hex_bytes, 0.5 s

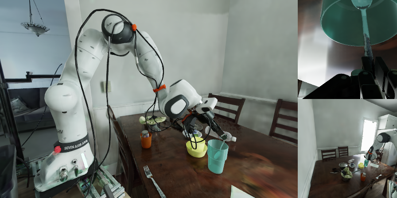R 347 307 524, 65 75 -10, 14 1 99, 12. Camera 485, -1 21 98, 100 3 0

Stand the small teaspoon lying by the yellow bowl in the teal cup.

95A7FD8DE8157DC801FFF
